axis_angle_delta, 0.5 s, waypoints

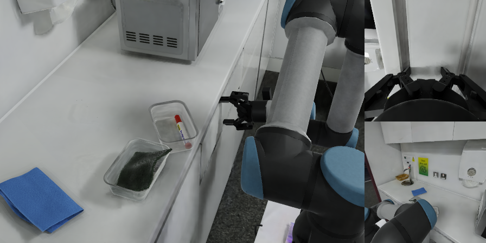R 395 -479 -103, 97 7 -23, -23 -2 -97, 85. Camera 79 621 786, 30 -71 -64, -92 -39 0

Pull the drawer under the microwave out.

position: -4.0 -0.3 0.0; rotation: 0.04 1.00 -0.02 2.2
